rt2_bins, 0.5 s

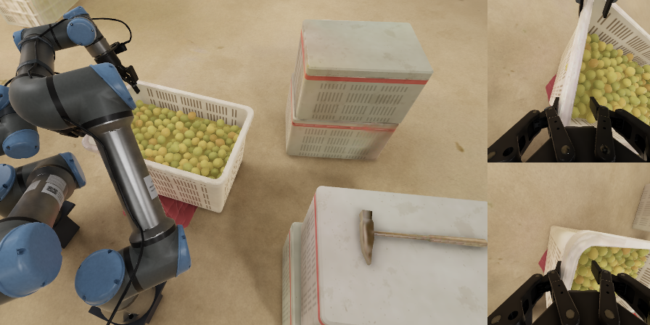R 527 280 284, 3 -43 -90, 47 -79 40, 57. L 312 218 286, 51 -13 -85, 47 -79 40, 57. Camera 42 -585 1073, 48 32 -82, 56 -83 0

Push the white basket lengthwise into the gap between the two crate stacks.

0 129 127 129 128 128 128 91 128 127 129 128 128 128 91
